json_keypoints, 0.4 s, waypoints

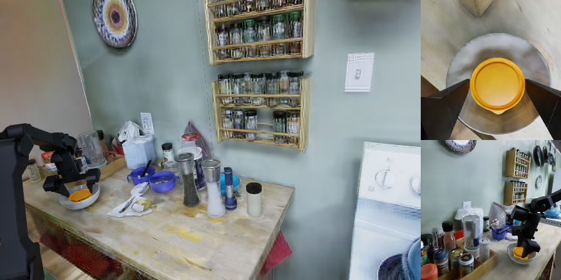R 316 306 53, 18 17 -97, 69 -72 0, 79. Camera -83 -604 533, 77 53 -35, 53 -84 -10
{"arm": {"points": [294.4, 285.0, 169.1, 282.0, 341.6, 52.9, 350.6, 270.3, 53.0]}}

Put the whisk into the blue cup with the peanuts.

{"arm": {"points": [294.3, 284.2, 177.4, 279.3, 343.4, 61.2, 352.9, 267.1, 61.3]}}
